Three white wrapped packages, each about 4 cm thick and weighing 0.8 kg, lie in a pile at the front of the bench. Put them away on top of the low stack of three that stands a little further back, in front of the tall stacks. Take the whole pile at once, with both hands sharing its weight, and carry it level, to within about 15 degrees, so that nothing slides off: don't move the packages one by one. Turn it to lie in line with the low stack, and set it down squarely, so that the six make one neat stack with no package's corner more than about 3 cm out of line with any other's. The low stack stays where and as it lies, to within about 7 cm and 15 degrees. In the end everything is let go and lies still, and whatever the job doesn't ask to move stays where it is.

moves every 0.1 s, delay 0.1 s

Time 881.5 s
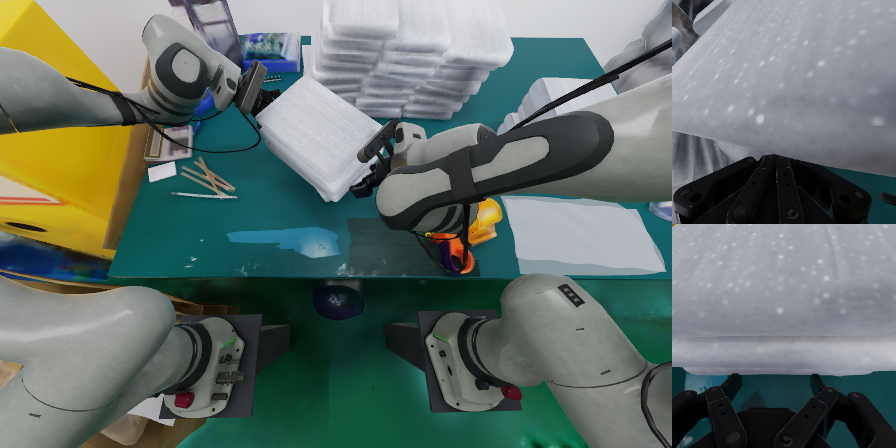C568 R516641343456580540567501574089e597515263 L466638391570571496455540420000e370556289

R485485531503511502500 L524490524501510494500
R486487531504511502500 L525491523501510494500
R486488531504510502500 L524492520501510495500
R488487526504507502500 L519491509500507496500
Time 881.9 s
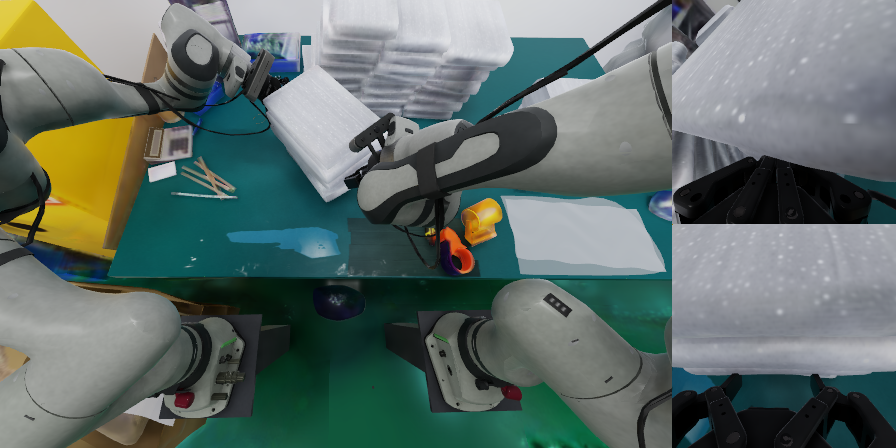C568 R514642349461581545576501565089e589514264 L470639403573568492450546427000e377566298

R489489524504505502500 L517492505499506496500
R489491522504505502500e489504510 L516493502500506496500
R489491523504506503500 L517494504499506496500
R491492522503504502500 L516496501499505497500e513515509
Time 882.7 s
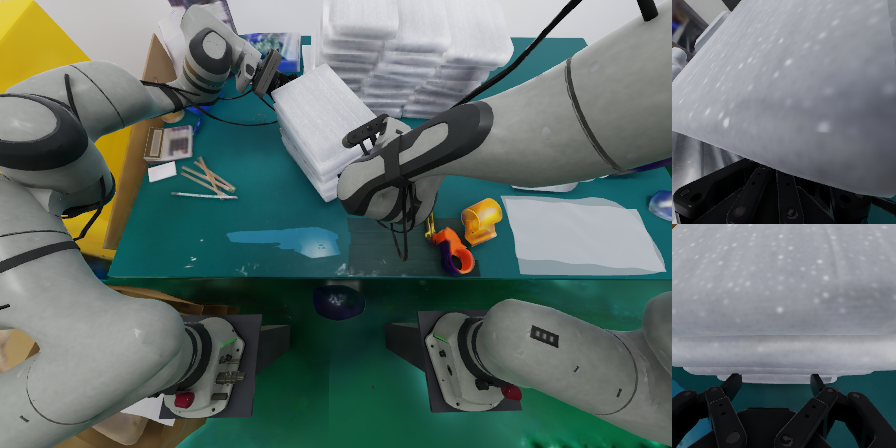C568 R512646354466581549582500557089e581518271 L474643413574566489446550433000e387578306

R493492516503501502500 L511494489498503498500
R493494515504501502500 L510495490498503498500
R493493515504501502500e506509516 L510495490498503497500
R493492515504501502500 L510493489498502498500
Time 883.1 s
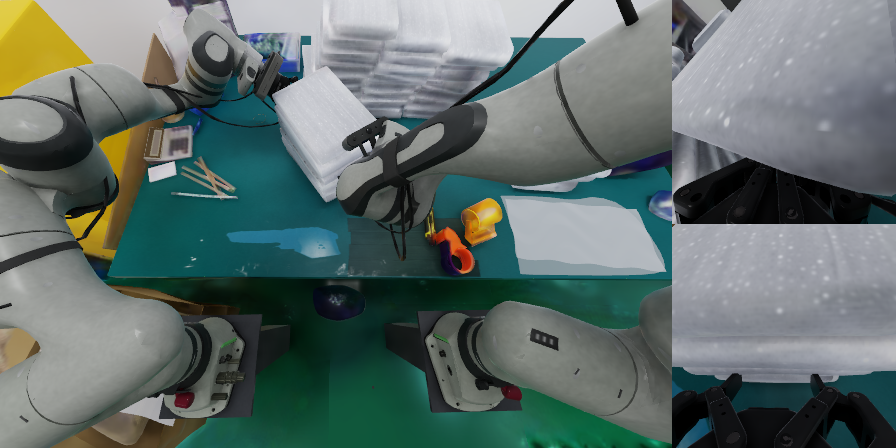C568 R513648354466581549583500556089e581519273 L475645413574566489445550433000e388579306

R493491514503500502500 L510491489498502498500
R494490514503501502500 L510488489498503498500e497500499
R494490513503500502500 L510488489498503498500e497501499
R494490513503500502500 L510488489497503498500
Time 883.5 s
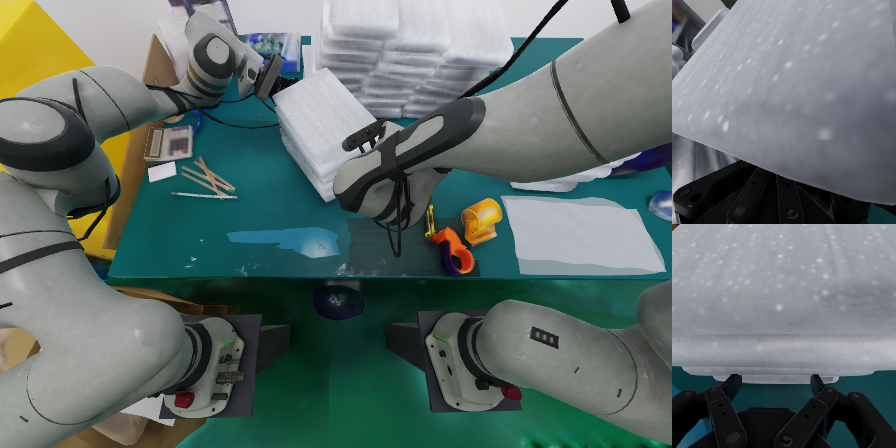C568 R512648354466580549583500556089e583520275 L475646413574566489445550433000e387580307

R494490513503500502500 L510488489498502498500
R494490513503501502500 L510488489498502498500
R494490513502501501500 L510488489498502498500
R494490513 L510488489498502497500
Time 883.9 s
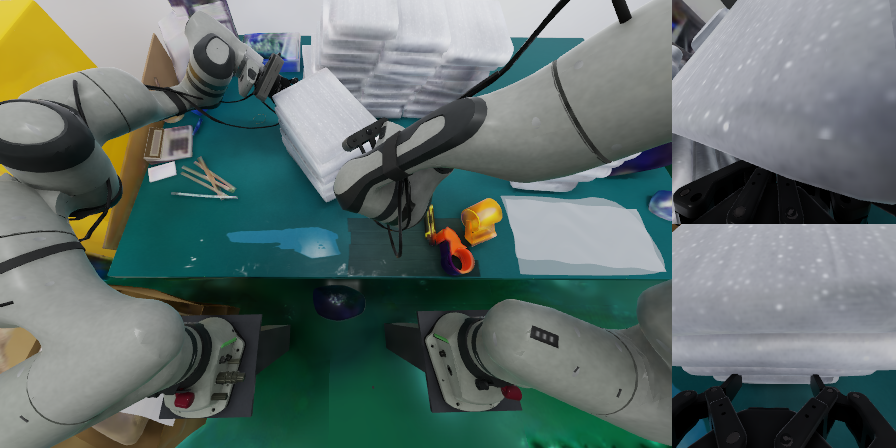C568 R512648354466580549582500557089e583520275 L475646413574566489445550433000e387580307

R494490513 L510488489498503498500
R494490513503501502500 L510488489498503498500
R494490513503501502500 L510488489498503498500
R494490513503501502500 L510488489498502498500
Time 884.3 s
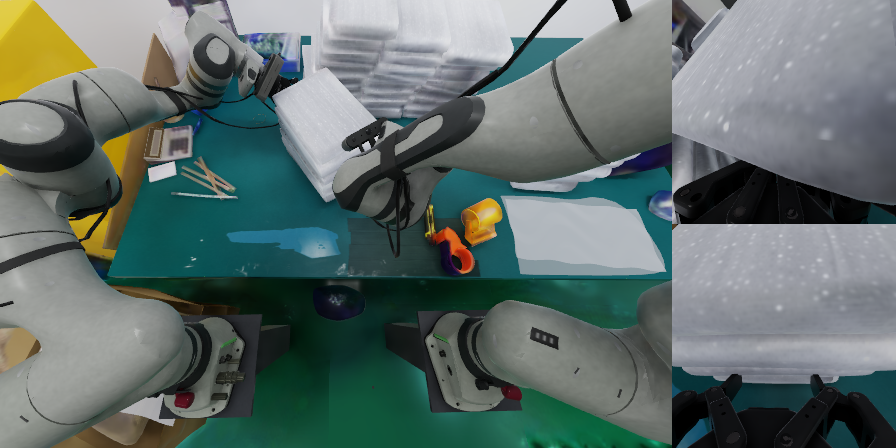C568 R512648354467580549583500556089e582520275 L475646413574566489445550433000e387580307

R494490513503500502500 L510488489497502498500
R494490513503500502500 L510488489497502498500
R494490513503500502500 L510488489498503497500
R494490513503501502500 L510488489498503497500
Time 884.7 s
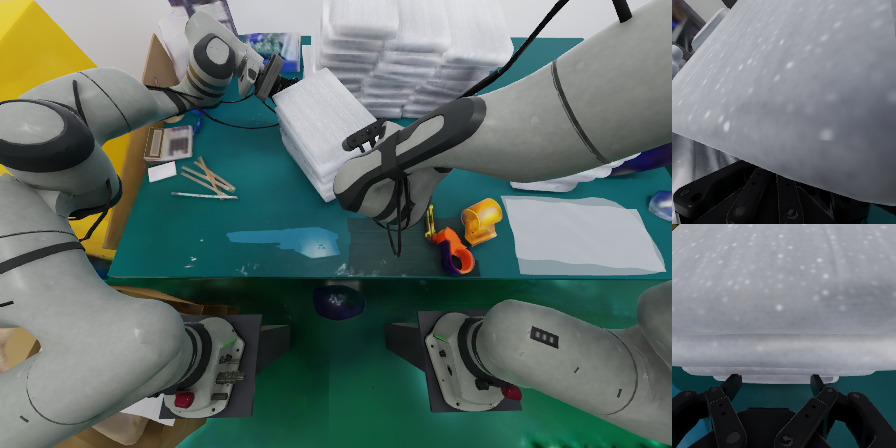C568 R513648354466580549582500557089e583520275 L475646413574566489445550432000e387580307

R494490513503501502500 L510488489498503497500
R494490513503501502500 L510488489498503498500
R494490513503501502500 L510488489498503498500
R496493510503500502500 L507490493498503498500
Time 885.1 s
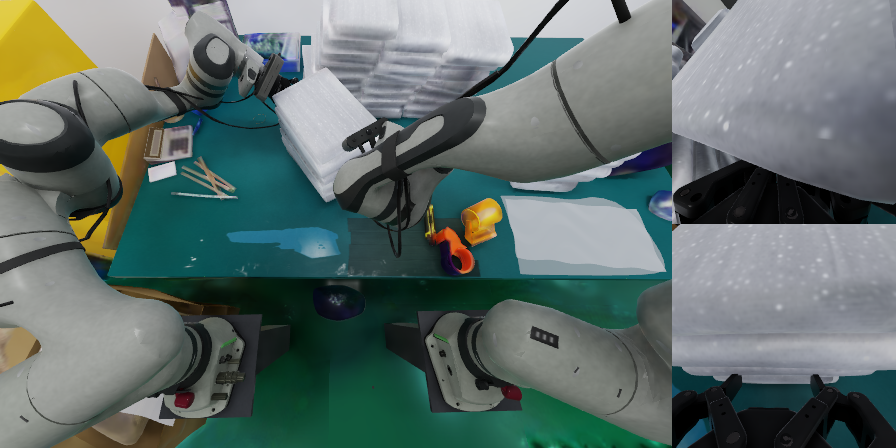C568 R513648354466580549583500556089e583520276 L475646413574566489445550433000e387581307

R498495508503500502500 L504493497498502498500
R501497503 L500495503498502498500
R504500498 L497496508
R510499494 L491495512
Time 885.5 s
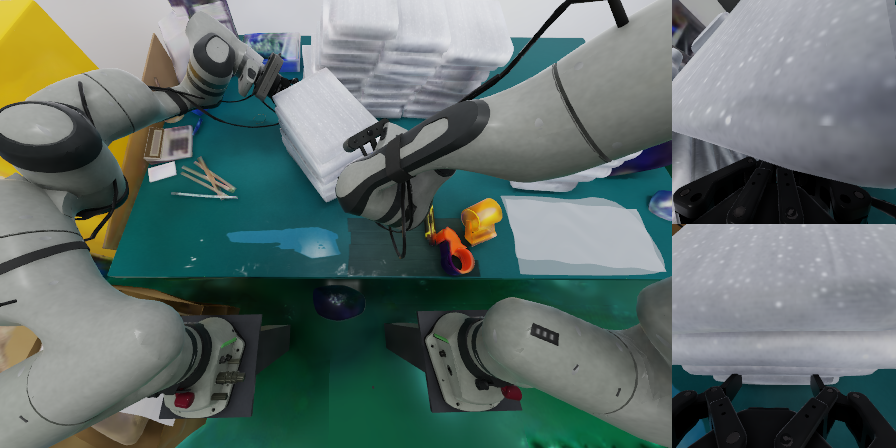C568 R513648354465579551582500557089e585521277 L474646413575565486445550433000e389582307

R513499489 L486495514
R517490491 L476489506
R520481493 L470483500
R513486496 L478486497
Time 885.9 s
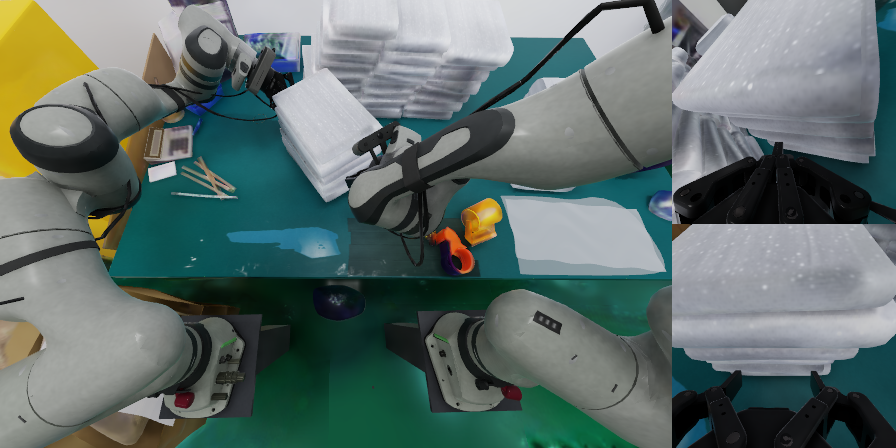C568 R519645351465578552583500556089e590519273 L468644417575564486445550433000e392584309

R513487495 L478486496500500500526
R514483494 L478486497500500500526
R522478493 L468480497500500500524
R525473490e515487450 L457474495500500500540e478492490
